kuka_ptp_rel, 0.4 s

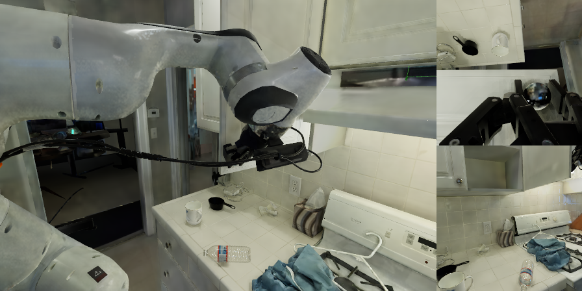R joints 18 -33 -38 -122 23 95 -92, 411 -56 493, 18 66 -73, -97 26 -1, 31. Camera -34 -443 698, 68 69 -26, 71 -70 0

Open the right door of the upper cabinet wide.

PTP_REL {A1 0.92, A2 1.32, A3 -2.02, A4 1.98, A5 -0.33, A6 -2.38, A7 -2.35}
GRIP(0.2)
